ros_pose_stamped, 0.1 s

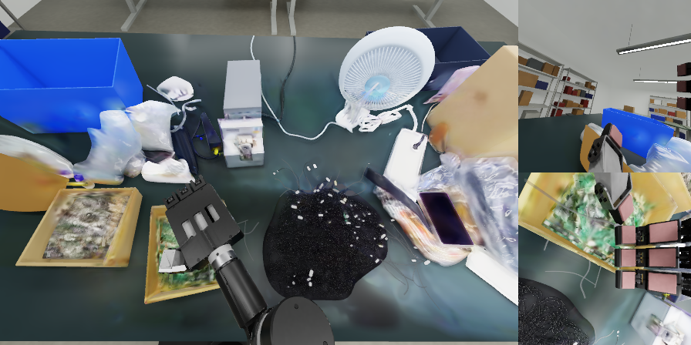R 391 64 74, 0 86 -51, 92 -20 -34, 10, tips -19 94 158, -31 98 128, -35 119 106, -36 141 85. L 353 487 260, 80 2 -60, -60 2 -80, 122, tips -34 -91 164, 69 -223 214, 66 -250 189, 61 -267 155. Camera 278 -90 586, 49 -2 -87, 0 -100 2
right_pose: {position: {x: 0.3913, y: 0.0638, z: 0.0736}, orientation: {x: -0.724, y: -0.479, z: -0.273, w: 0.413}}
right_gripper: {position: 0.0102}
right_thumb: {thumb_x: -0.0194, thumb_y: 0.0938, thumb_z: 0.1581}
right_index: {index_x: -0.0313, index_y: 0.0977, index_z: 0.1283}
right_middle: {middle_x: -0.0348, middle_y: 0.1191, middle_z: 0.1065}
right_ring: {ring_x: -0.0362, ring_y: 0.1411, ring_z: 0.0848}
left_pose: {position: {x: 0.3532, y: 0.4873, z: 0.2600}, orientation: {x: -0.628, y: 0.635, z: -0.306, w: 0.329}}
left_gripper: {position: 0.1220}
left_thumb: {thumb_x: -0.0344, thumb_y: -0.0910, thumb_z: 0.1639}
left_index: {index_x: 0.0694, index_y: -0.2231, index_z: 0.2142}
left_middle: {middle_x: 0.0657, middle_y: -0.2502, middle_z: 0.1886}
left_ring: {ring_x: 0.0609, ring_y: -0.2667, ring_z: 0.1551}

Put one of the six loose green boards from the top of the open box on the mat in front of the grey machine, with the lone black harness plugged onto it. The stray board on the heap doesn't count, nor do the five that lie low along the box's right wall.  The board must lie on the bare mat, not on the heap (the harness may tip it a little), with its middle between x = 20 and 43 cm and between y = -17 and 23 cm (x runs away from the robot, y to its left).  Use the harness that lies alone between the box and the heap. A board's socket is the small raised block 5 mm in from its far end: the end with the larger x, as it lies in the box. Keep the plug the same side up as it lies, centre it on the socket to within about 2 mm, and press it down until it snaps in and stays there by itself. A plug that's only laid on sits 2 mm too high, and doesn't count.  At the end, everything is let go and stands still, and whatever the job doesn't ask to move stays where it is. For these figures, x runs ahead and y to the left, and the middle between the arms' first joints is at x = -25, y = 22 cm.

right_pose: {position: {x: 0.3982, y: 0.0558, z: 0.0806}, orientation: {x: -0.728, y: -0.473, z: -0.277, w: 0.411}}
right_gripper: {position: 0.0091}
right_thumb: {thumb_x: -0.0197, thumb_y: 0.0939, thumb_z: 0.1580}
right_index: {index_x: -0.0311, index_y: 0.0974, index_z: 0.1281}
right_middle: {middle_x: -0.0343, middle_y: 0.1187, middle_z: 0.1061}
right_ring: {ring_x: -0.0361, ring_y: 0.1419, ring_z: 0.0854}
left_index: {index_x: 0.0686, index_y: -0.2229, index_z: 0.2141}
left_middle: {middle_x: 0.0656, middle_y: -0.2501, middle_z: 0.1886}
left_ring: {ring_x: 0.0607, ring_y: -0.2666, ring_z: 0.1551}
